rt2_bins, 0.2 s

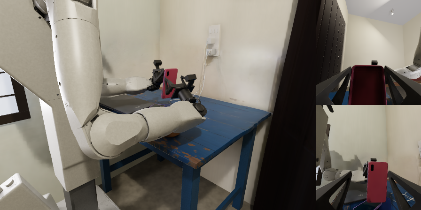R 437 -218 245, 19 81 56, 97 -23 1, 88. L 493 -131 272, -15 -84 52, -98 20 4, 81. Camera -229 -824 411, 64 70 -31, 74 -68 0

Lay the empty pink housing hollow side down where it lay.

0 132 147 126 130 128 128 0 118 136 143 90 131 123 142
